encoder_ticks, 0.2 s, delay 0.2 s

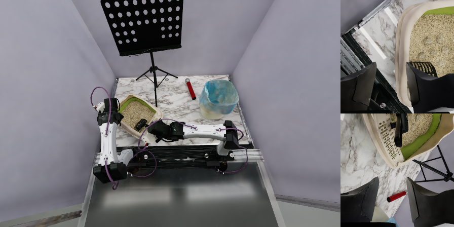R joints 80 99 87 -40 21 -58, 159 113 209, 43 52 -74, 59 46 66, 54. L joints 10 57 61 -65 -27 -39, 194 401 208, 35 53 -77, 83 -55 -1, 57. Camera -156 27 961, 47 1 -88, -2 -100 -2
2962,3177,3040,1592,2286,1385,54,2157,2695,2747,1306,1738,1602,57

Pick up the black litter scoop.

2991,3265,3116,1612,2302,1269,55,2161,2698,2760,1299,1738,1607,57
